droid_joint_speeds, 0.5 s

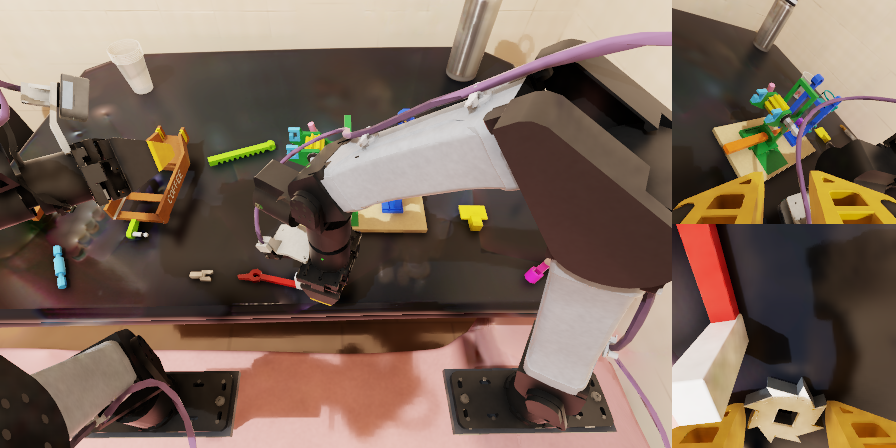R joints 56 107 65 -47 0 -13, 177 16 14, 0 0 -100, 94 -35 0, 37. L joints 35 62 43 -49 78 32, 245 222 234, 62 -76 -19, -57 -61 56, 18. Camera -81 11 547, 57 -1 -82, -1 -100 0

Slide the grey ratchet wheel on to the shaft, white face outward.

[0.00, -0.11, 0.14, -0.24, 0.00, 0.01, 1.00, 0.00, 0.00, 0.00, 0.00, 0.00, 0.00, 0.81]
